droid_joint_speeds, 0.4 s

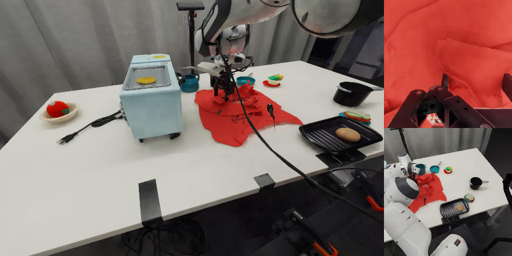R joints 23 61 -36 -72 36 121 61, 742 -27 36, -2 -2 -100, 98 20 -2, 71. Camera 159 382 404, 72 -30 -62, -41 -91 -3

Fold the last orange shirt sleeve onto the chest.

[0.00, 0.00, -0.01, 0.00, 0.01, -0.01, -0.01, 0.43]
